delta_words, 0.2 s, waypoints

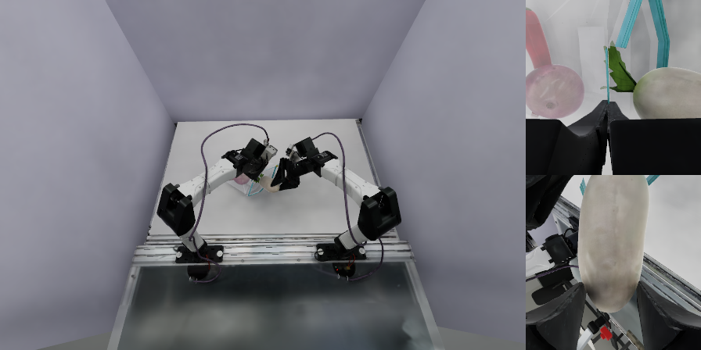R 42 767 393, -75 66 3, 66 75 -2, 46. L -46 803 465, 29 86 43, 76 7 -65, 1. Camera 951, -2 87 50, 100 2 0

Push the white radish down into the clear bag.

R left 9 down 21 away 15 tipaway 1 cw 2 tipleft 3 close 11 L right 0 tipaway 0 close 1
